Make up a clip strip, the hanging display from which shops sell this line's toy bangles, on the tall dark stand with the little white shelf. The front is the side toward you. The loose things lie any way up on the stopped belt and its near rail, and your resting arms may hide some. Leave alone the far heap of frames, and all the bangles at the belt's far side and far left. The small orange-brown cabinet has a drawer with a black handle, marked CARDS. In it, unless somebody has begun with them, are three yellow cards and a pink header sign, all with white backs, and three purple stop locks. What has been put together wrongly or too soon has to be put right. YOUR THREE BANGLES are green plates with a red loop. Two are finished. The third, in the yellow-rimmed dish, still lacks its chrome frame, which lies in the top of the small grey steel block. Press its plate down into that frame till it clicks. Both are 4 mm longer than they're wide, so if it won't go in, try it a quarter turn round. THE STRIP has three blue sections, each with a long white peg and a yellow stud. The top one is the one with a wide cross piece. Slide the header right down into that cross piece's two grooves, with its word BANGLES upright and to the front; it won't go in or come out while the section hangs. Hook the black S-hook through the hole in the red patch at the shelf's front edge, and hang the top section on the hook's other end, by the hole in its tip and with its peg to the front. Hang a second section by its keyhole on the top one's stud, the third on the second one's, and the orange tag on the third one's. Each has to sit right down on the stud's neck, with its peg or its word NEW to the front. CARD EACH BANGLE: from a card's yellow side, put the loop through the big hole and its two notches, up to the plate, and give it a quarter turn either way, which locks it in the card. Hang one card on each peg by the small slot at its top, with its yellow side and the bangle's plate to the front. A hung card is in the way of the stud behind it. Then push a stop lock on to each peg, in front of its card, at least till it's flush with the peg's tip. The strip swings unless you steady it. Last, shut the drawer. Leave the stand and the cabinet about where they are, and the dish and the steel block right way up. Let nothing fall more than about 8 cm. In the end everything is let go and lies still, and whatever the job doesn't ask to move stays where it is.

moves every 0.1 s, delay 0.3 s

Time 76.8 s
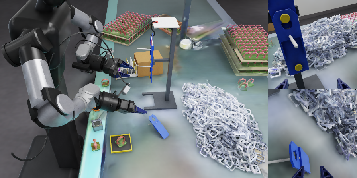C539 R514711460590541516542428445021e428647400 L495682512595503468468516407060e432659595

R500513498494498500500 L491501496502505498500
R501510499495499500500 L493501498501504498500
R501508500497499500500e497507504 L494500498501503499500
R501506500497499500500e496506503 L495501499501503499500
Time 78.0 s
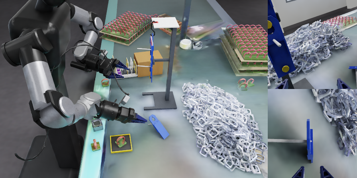C539 R514721456590542512543420459021e427652403 L488683510590500456457522413060e432656600

R499501502
R499501502
R499500502
hold
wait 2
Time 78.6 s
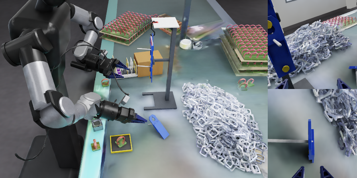C539 R514721456590542512543420459021e427652404 L488683510590500456457522413060e432655600

hold
R507504501
R513507502
R515505501
R512502500
R510502500
R509502501
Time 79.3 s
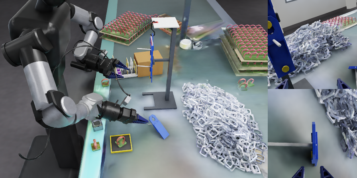C539 R517723457590543513544420459021e428653405 L488683510590500455457522413060e432655600

R508501500
R508501500
R508501500
R508501501
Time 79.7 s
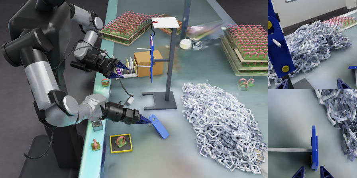C539 R520725458590542513544420459021e430654407 L488683510590500455457522413060e432655600

R506500500
R504499500500501500480
R502499499500501500480
R502498500500500499493
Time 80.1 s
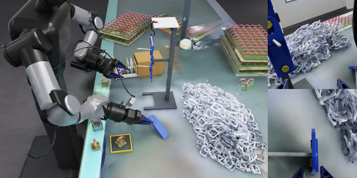C539 R522726458590542513544420459021e431655409 L488683510590500455457522413060e432655600

hold
hold
hold
hold
